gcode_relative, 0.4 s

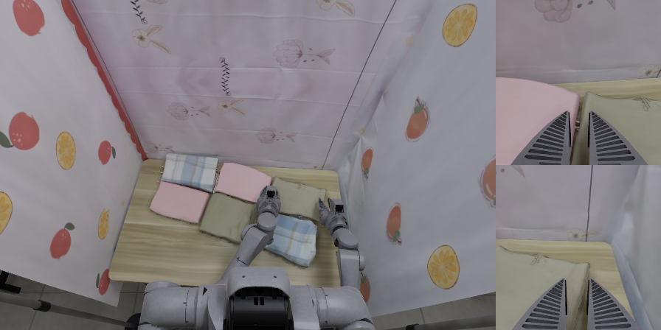R 493 -342 79, 81 -1 -59, -1 -100 0, 33. L 555 -97 73, 80 -13 -59, -16 -99 0, 28. Camera -84 32 1316, 53 -2 -85, 0 -100 2

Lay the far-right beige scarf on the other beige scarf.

T1 G91 G1 X-2.3 Y-0.7 Z-7.4 A-0.1 B0.8 C0.0 S34.0
T2 G91 G1 X-0.9 Y-0.3 Z-7.5 A0.3 B0.9 C-0.4 S28.1
